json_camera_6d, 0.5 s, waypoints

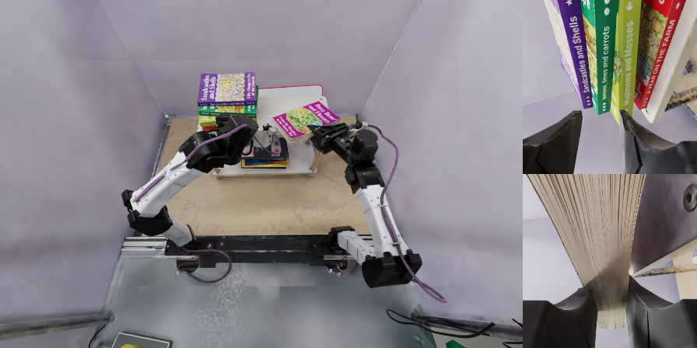R 171 -151 733, -49 -69 52, 5 58 81, 22. L -112 -165 672, 0 -63 78, 2 78 63, 38. Camera 952, -1 -49 -87
{"right": {"position": [0.171, -0.151, 0.733], "rotation": [0.868, -0.428, 0.252, 0.050, 0.580, 0.813], "gripper": 0.022}, "left": {"position": [-0.112, -0.165, 0.672], "rotation": [1.000, -0.015, -0.007, 0.016, 0.776, 0.630], "gripper": 0.038}}

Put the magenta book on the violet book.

{"right": {"position": [0.155, -0.143, 0.676], "rotation": [0.790, -0.519, 0.327, 0.031, 0.566, 0.824], "gripper": 0.000}, "left": {"position": [-0.120, -0.154, 0.646], "rotation": [0.944, 0.194, -0.269, 0.020, 0.777, 0.630], "gripper": 0.044}}
